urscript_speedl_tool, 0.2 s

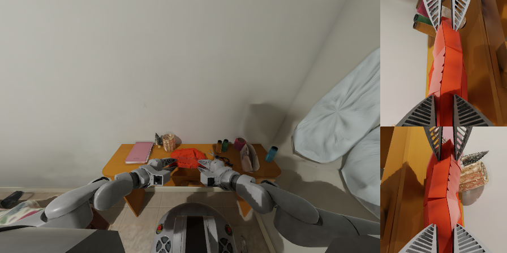R 53 503 397, -46 51 72, 1 -82 58, 21. L -87 499 402, 48 51 72, -1 82 -57, 24. Base. Camera 626, 0 54 84, 100 0 0

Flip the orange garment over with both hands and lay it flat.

speedl(in_tool([0.007, 0.104, -0.059, 0.60, -0.07, 0.35]), a=5) # right
rq_move(220) # right
speedl(in_tool([0.047, -0.071, -0.045, -0.71, 0.07, -0.40]), a=5) # left
rq_move(211) # left
set_base([0.000, 0.000, 0.00])
